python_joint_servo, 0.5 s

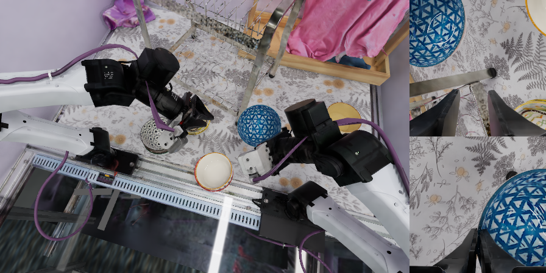R joints 45 40 42 -62 -18 -84, 115 -161 158, 13 55 -82, 68 55 48, 4. L joints -58 62 48 -27 32 79, 124 2 205, -8 -82 -56, -50 52 -69, 25. Camera -135 -64 705, 39 11 -91, 26 -96 0
right.servo_j([0.777, 0.703, 0.740, -1.077, -0.322, -1.463])
right.gripper.move(0.004)
left.servo_j([-1.019, 1.081, 0.835, -0.469, 0.562, 1.375])
left.gripper.move(0.025)

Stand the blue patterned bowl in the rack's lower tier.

right.servo_j([0.890, 0.823, 0.779, -1.101, -0.304, -1.552])
right.gripper.move(0.000)
left.servo_j([-1.114, 1.192, 0.889, -0.523, 0.540, 1.421])
